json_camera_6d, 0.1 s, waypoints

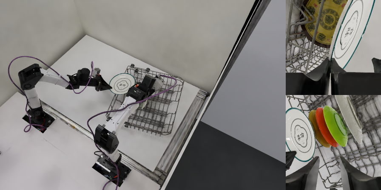R -5 -21 1179, 11 -21 97, 66 75 9, 33. L -221 -52 1347, 90 4 43, 35 -65 -67, 3. Camera 1257, 0 -53 -85
{"right": {"position": [-0.005, -0.021, 1.179], "rotation": [0.745, -0.627, -0.226, 0.657, 0.749, 0.089], "gripper": 0.033}, "left": {"position": [-0.221, -0.052, 1.347], "rotation": [-0.252, -0.758, 0.601, 0.355, -0.650, -0.672], "gripper": 0.003}}

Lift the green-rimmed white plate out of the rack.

{"right": {"position": [0.002, -0.006, 1.194], "rotation": [0.654, -0.691, -0.309, 0.712, 0.700, -0.058], "gripper": 0.034}, "left": {"position": [-0.258, -0.067, 1.350], "rotation": [-0.236, -0.754, 0.613, 0.277, -0.657, -0.701], "gripper": 0.000}}
